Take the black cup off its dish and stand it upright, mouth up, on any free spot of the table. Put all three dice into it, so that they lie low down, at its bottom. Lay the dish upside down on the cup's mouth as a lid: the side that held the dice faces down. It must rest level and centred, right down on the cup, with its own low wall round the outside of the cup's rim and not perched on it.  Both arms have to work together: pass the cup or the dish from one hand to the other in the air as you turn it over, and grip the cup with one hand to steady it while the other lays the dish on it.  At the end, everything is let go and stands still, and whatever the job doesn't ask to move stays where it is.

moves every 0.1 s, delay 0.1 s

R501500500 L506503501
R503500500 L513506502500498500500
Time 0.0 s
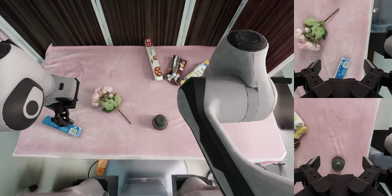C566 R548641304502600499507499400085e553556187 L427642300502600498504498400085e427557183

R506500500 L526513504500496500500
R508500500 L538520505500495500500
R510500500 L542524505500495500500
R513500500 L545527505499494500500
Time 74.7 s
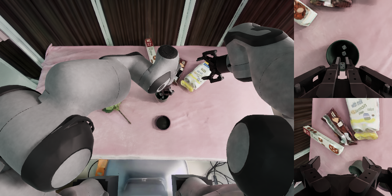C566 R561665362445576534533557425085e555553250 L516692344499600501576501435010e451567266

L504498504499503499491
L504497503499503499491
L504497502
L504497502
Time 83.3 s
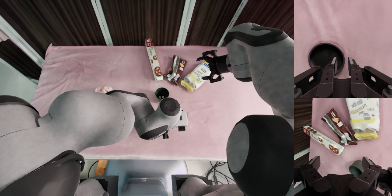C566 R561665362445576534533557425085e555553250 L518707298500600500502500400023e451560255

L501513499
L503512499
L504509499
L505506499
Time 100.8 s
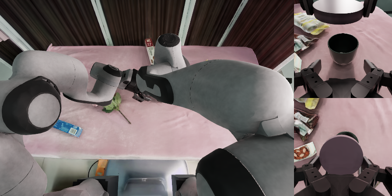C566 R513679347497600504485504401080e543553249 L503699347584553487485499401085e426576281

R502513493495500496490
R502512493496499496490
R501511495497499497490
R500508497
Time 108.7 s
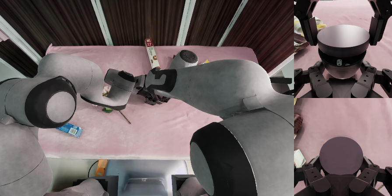C566 R518696343480598503485500401080e543557257 L518708344584553487485500401068e431584287

R490506505 L498503500
R488505505 L498503500
R486505505 L498503500
R489506505 L498503500
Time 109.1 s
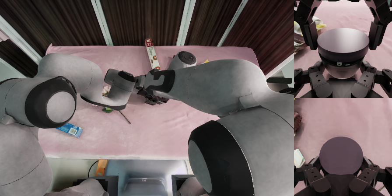C566 R517697344480598504486501401080e543557258 L518708344584553487485500401068e431584287

R491508505 L498503500
R495509504498501495490 L498503500
R497510503497501489490 L498503500
R499510502497501484490 L498503500
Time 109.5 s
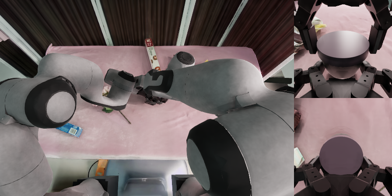C566 R516698344482598503486501401080e541558258 L518708344584553487485500401068e431584287

R500510501496502482490 L498503500
R501508501497502487490 L498503500
R502506501497502492490 L498503500
R502505500497502495490 L498503500
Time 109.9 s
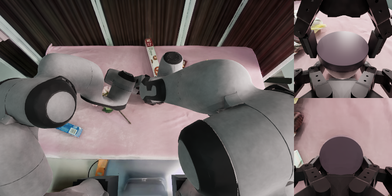C566 R516699344493600503487503401080e539558259 L518708344584553487485500401068e431584287

R502504500496502496490 L498503500
R502504500496502496490 L498503500
R502504500496502496490 L498503500
R501504501497501497490 L498503500
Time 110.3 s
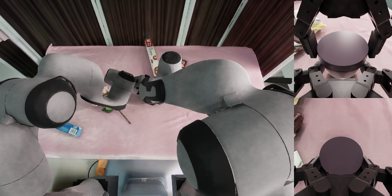C566 R516699344496600502486501401080e538559259 L518708344584553487485500401068e431584287

R501504501498501498490 L498503500
R501503501 L498503500
R501503501 L498503500
R501503501 L498503500
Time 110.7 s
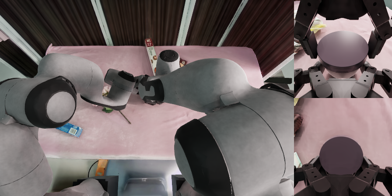C566 R516699344497600500485500401080e538559260 L518708344584553487485500401068e431584287

R501503501 L498503500
R501503501 L498503500
R501503501 L498503500
R501503501 L498503500
R501503501 L498503500
R501503501500500500514 L498503500
R501503501500500500506 L498503500
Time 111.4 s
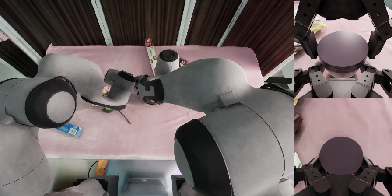C566 R516699344497600500485500401080e538559260 L518708344584553487485500401068e431584287

R501503501500500500506 L498503500
R501502501 L498503500
R499498502 L498503500
R498494502 L498503500
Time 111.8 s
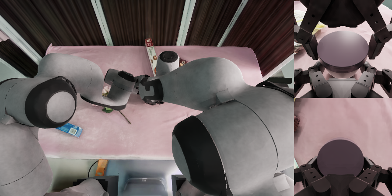C566 R517702344498600499485498401085e537560261 L518708344584553487485500401068e431584287

R498493502 L498503500
R498493501 L498503500
R498494500 L498503500
R499495499 L498503500
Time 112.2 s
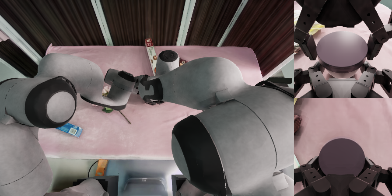C566 R516701345498600499485499401085e537560262 L518708344584553487485500401068e431584287

R499496498 L498503500
R503497497 L498503499
R506498496 L498503499
R515498495 L498503498
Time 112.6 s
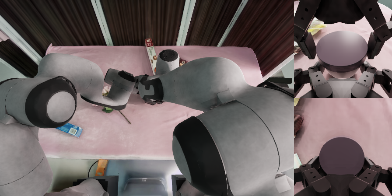C566 R516700345498600500485500401085e537560261 L518708345584553487485500401068e431584287

R523499493 L498503498
R528493492 L498503498
R530486492 L498503498
R526473492500498499500 L498503498500500501517
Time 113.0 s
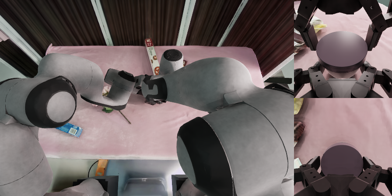C566 R522699344497600500483500401085e540558258 L518708345584553487485500401068e431584287

R522461491 L498503498500500501517
R516464490 L498503498500500501517
R514460488499499499500 L499501498500500500511
R515459486 L501496500
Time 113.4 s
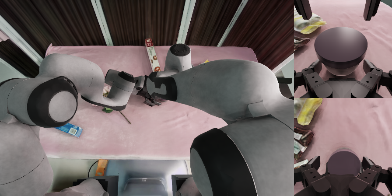C566 R526688345498600502485502401085e544555252 L517711344584553487485499401085e431585288

R513469487497500498500 L502492501
R512474487497501498500 L499489502
R511479488497501498500 L496489500
R509489490497501498500 L490485498
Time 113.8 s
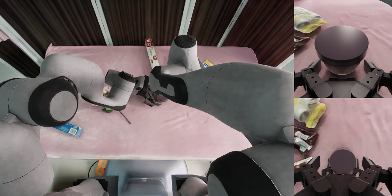C566 R528679344499600502486502401085e547552245 L517710345584553488485500401085e431585288

R508495491498501498500 L483481497
R507500492 L474476498
R506503492497501499500 L468474496
R506503492497501499500 L470477492
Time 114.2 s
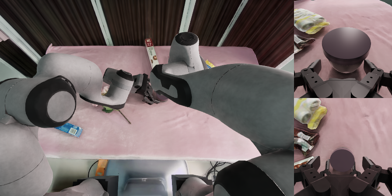C566 R529676343499600502486502401085e548551243 L514707348584553490487502401085e430583287

R505503493497501499500 L472479490498502500500
R505502495 L475481488497503501500
R503501497 L478483487497503501500
R502500498 L480484487497503501500
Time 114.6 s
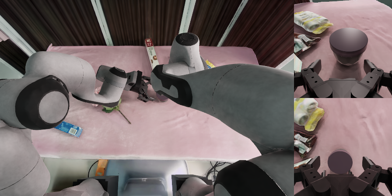C566 R530677341500600500486500401085e548551243 L509704350584553491487503401085e428581285

L482485487496502500500
L484486486496502500500
L484487486496502500500
L484488486496502501500
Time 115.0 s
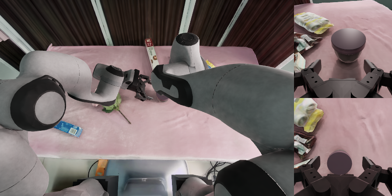C566 R530677341500600500485500401085e548551243 L505701350584553490487503401085e427579284

L484487487496502501500
L486488487497502501500
L488489486497502501500
L490490485497502501500
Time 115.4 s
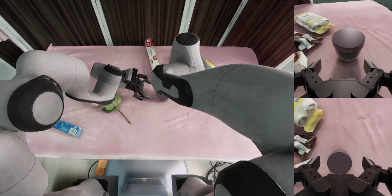C566 R530677341500600500485500401085e548551243 L503700351584553490487503401085e426578283

L491492485496502500500
L492492485496502500500
L492493485496502500500
L492493488497502501500
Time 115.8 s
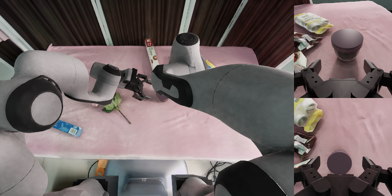C566 R530677341500600500485500401085e548551243 L503700349584553489486502401085e426577282

L494494492
L498496496
L501498498
L502501500
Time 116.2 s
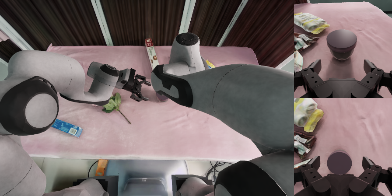C566 R530677341500600500485500401085e548551243 L500698347584553487485500401085e425575281

L502502501
L502502501
L502502502
L502502502
L502502502
L502502502
L502502502
L502502502
L502502502
L502502502
L501502502
L501502503
L501501503
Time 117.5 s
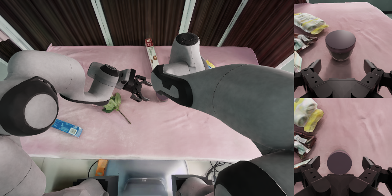C566 R530677341500600500485500401085e548551243 L501698346584553486484499401085e425575280

L500501503
L500501502
hold
hold
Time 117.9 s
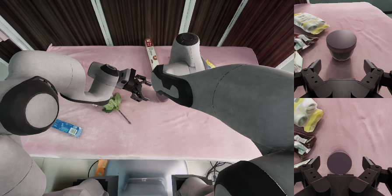C566 R530677341500600500485500401085e548551243 L501698347584553487484499401085e425575281

hold
hold
hold
hold
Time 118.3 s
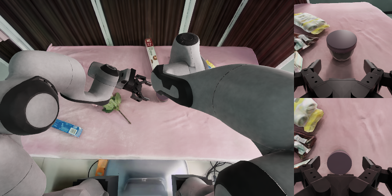C566 R530677341500600500485500401085e548551243 L501698347584553487485499401085e425576281

hold
hold
hold
hold
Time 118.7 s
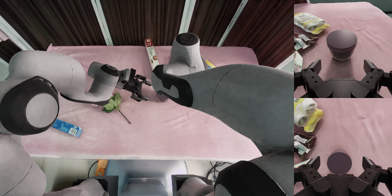C566 R530677341500600500485500401085e548551243 L501698347584553487485499401085e425576281

hold
hold
hold
hold
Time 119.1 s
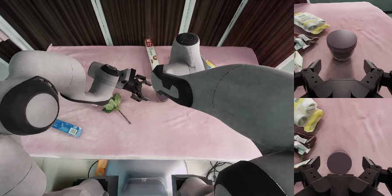C566 R530677341500600500485500401085e548551243 L501698347584553487485499401085e425576281

done
